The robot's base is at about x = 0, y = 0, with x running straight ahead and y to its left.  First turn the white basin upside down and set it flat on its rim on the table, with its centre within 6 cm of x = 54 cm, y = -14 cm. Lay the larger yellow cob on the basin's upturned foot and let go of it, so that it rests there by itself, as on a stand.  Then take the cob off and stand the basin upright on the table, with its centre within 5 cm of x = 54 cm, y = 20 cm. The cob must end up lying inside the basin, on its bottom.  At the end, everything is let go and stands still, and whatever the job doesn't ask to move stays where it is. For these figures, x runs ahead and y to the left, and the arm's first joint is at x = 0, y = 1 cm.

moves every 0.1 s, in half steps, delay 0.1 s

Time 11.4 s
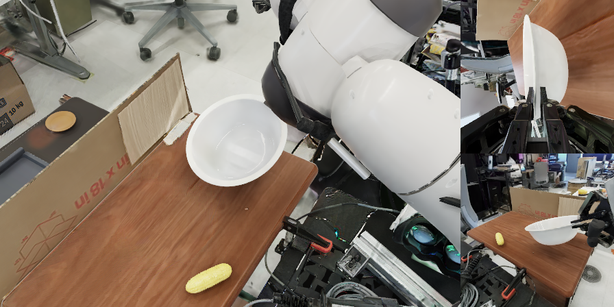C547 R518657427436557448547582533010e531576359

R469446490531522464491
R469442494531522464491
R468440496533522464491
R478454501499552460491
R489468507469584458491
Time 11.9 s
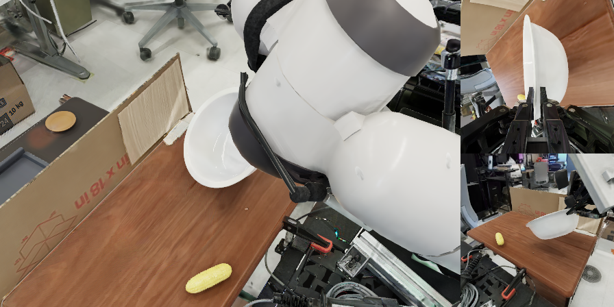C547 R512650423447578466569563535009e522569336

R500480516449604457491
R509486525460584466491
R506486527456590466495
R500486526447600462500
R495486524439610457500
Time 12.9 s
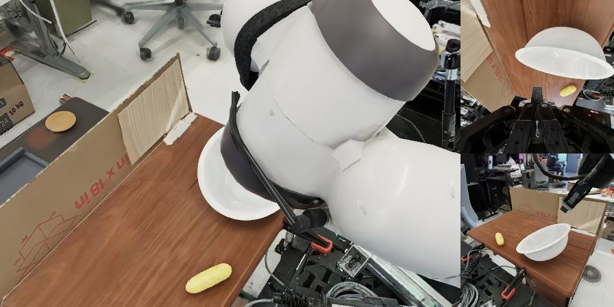C547 R513649420449580468579529446001e520569330

R492490515508494501500e504494501
R490490517508494501500e504494501
R490490517508496501500
R490488517508496501500
R492490517506498501500
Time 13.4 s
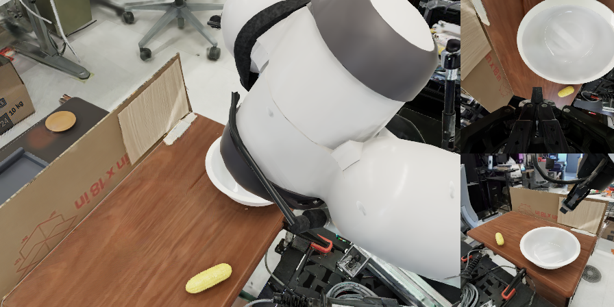C547 R514650420449580468580530448001e520569330

R492490513
R497492508
R499494504
hold
hold
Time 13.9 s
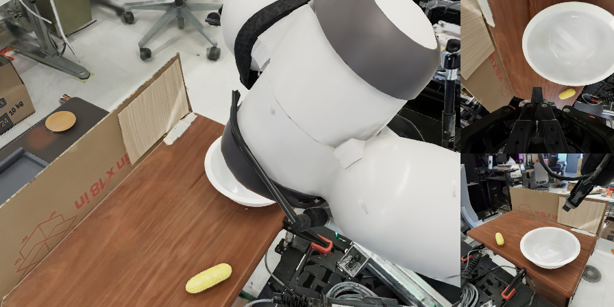C547 R512648421449581469581532450001e520569330

hold
hold
hold
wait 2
R507510505501490508514
R514518514504482519500
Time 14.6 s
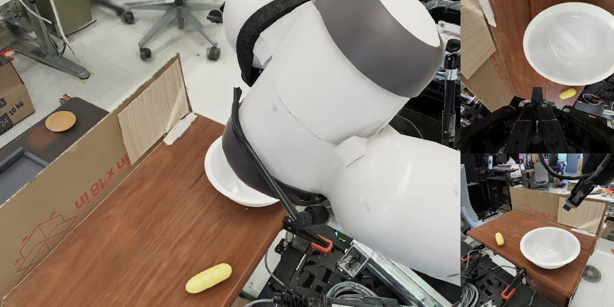C547 R513648422449580469580532450002e521569331

R521526523504472531507
R522528529505466539500
R520524533504462543504
R517520535504462545505
R516520534506460545508
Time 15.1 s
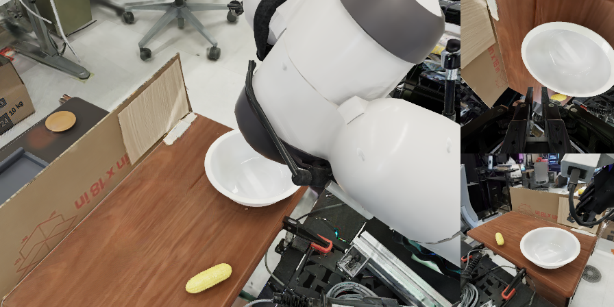C547 R518654425442573463581547465016e525569343

R514522534506460545500
R514524532506460545510
R516528532504460543506
R520532531505460541509
R524540532505458539505
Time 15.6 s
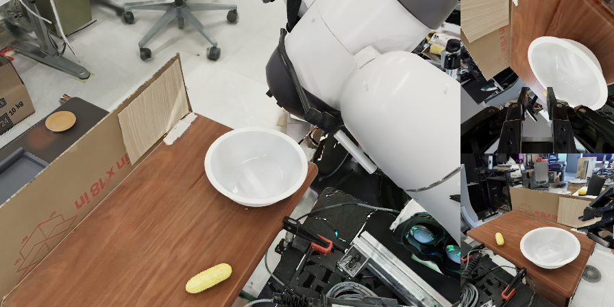C547 R522657432433558452570570486028e535573361

R527550528503458539508
R529558524503458537505
R530564518503458537507
R530566514503458539500
R529570506503458541505
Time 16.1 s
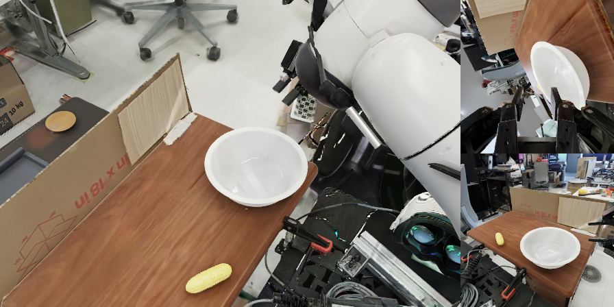C547 R526661438432544441551586506039e546582376

R528572502504460543500
R524578489504462543500
R519582480504464545500
R505576464501472536500
R494566457498478528500
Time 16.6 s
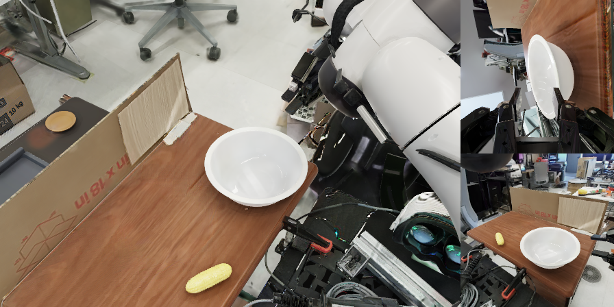C547 R530669439436532430525595521043e555595386

R486556454497484520500
R487542462496488514500
R489532464495492507500
R490528466493494505500
R493528465492496503500
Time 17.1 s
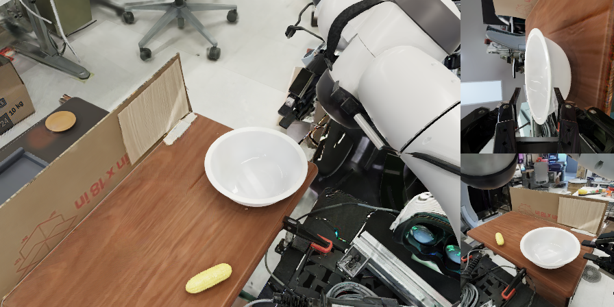C547 R527674434438528426514596525043e555600387

R495530463492498503500
R495530461492500503500
R495530461492500501500
R497528463492500501500
R500526470494500501500
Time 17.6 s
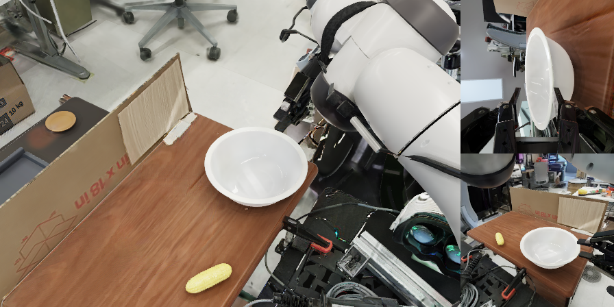C547 R525675432439527425513596524043e553600386

R503524474494500501500
R507524479
R507522479494502501500
R507522479
R507522479
R507520481
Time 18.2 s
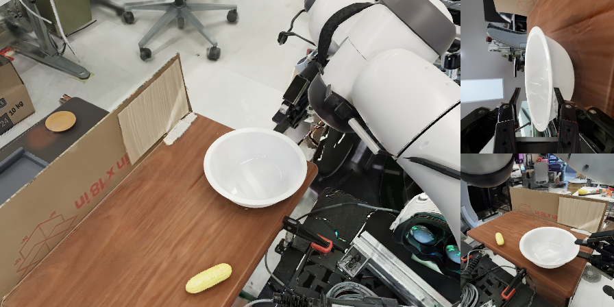C547 R524676430439526425513596523043e552600385

R504516486
R503510492
R500504498
hold
R501496504
